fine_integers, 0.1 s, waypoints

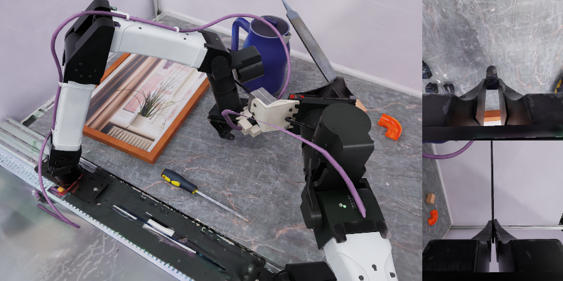R 265 -202 341, 92 40 0, 0 0 100, 4. L 291 10 59, -2 -33 -94, -100 -1 2, 19. Camera -205 -227 716, 54 31 -78, 50 -87 0
26507,-20213,34119,9879,15040,15069,374,29132,984,5899,20389,-20209,3237,1870

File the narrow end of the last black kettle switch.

26503,-20213,34206,9832,14932,15155,0,29316,880,5187,20486,-20234,3357,0
